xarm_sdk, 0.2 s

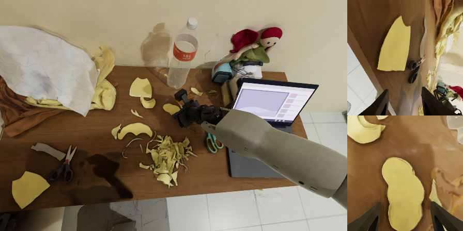R 528 -296 32, 47 32 -82, 57 -82 0, 59. L 216 267 65, 81 -29 -50, 47 -18 86, 39. Camera 274 -135 693, 33 -19 -92, -13 -98 15
right.set_servo_cartesian([528.0, -296.2, 32.4, -179.9, -34.8, 34.6])
right.set_gripper_position(559)
left.set_servo_cartesian([216.1, 266.6, 64.6, 120.3, -0.4, 69.8])
left.set_gripper_position(368)

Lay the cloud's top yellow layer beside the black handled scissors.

right.set_servo_cartesian([527.9, -296.2, 32.3, -179.9, -34.7, 34.6])
right.set_gripper_position(553)
left.set_servo_cartesian([216.0, 265.2, 66.5, 120.2, -0.2, 70.0])
left.set_gripper_position(383)
